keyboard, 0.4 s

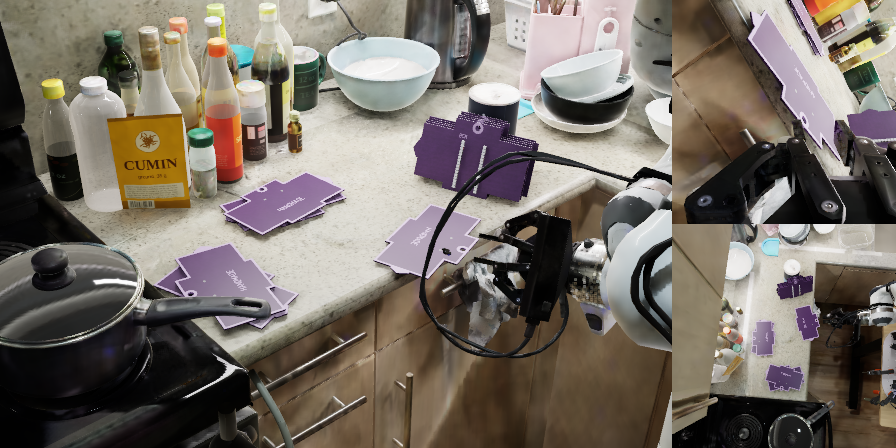R 218 737 1094, -66 28 70, 21 -83 52, 31. Camera 764, 0 54 84, 100 0 0

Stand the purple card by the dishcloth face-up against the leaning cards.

> f4 w1 i14 q8 l3 x1
